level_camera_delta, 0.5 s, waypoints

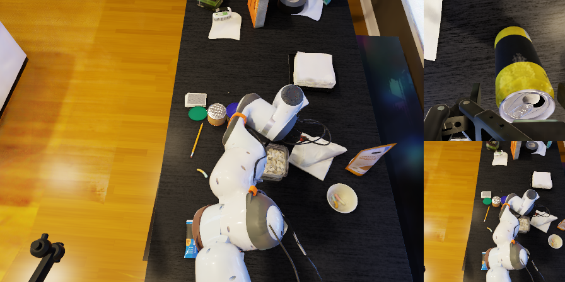R 267 1021 613, 8 95 30, -97 1 23, 87. Camera 1137, 0 89 45, 100 0 0

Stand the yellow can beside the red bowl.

R498500497499500500501
